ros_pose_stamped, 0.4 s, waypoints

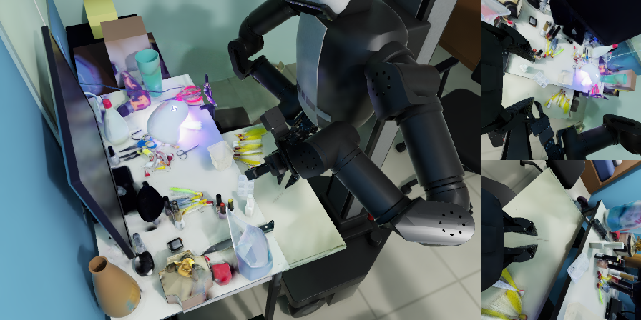R 134 9 -51, 55 37 -75, 56 -83 0, 23. L 262 74 184, 17 -59 -79, -96 -27 0, 92. Camera 567 702 1047, -23 -60 -77, -93 36 0
right_pose: {position: {x: 0.1335, y: 0.0094, z: -0.0511}, orientation: {x: -0.894, y: -0.274, z: -0.340, w: 0.104}}
right_gripper: {position: 0.0227}
left_pose: {position: {x: 0.2618, y: 0.0736, z: 0.1836}, orientation: {x: 0.752, y: -0.573, z: 0.260, w: 0.196}}
left_gripper: {position: 0.0923}

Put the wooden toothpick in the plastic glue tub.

right_pose: {position: {x: 0.1461, y: 0.0198, z: -0.0899}, orientation: {x: -0.893, y: -0.276, z: -0.341, w: 0.103}}
right_gripper: {position: 0.0222}
left_pose: {position: {x: 0.2616, y: 0.0735, z: 0.1839}, orientation: {x: 0.752, y: -0.573, z: 0.260, w: 0.196}}
left_gripper: {position: 0.0924}
